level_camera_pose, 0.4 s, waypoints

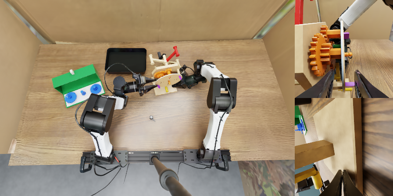R 155 870 383, -82 57 -9, 57 82 2, 0. L 29 728 336, 99 -4 17, 17 4 -98, 29. Camera 893, -1 94 33, 100 1 0
R539717346418557491557582502000 L507682334599496517517504402029

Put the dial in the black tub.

R542724344424564488564577501000 L510683335598497520520499402030
